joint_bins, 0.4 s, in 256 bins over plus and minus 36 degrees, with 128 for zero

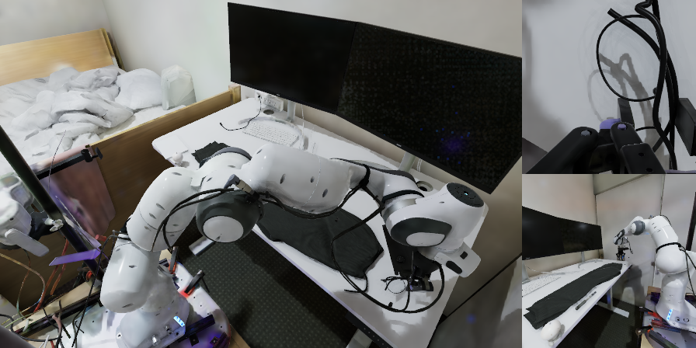R joints -40 34 -7 -80 3 116 8, 512 -514 50, 0 -4 -100, 80 60 -2, 35. Camera -37 -471 773, 53 53 -66, 70 -71 0

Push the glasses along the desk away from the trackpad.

135 138 120 144 133 120 184 0
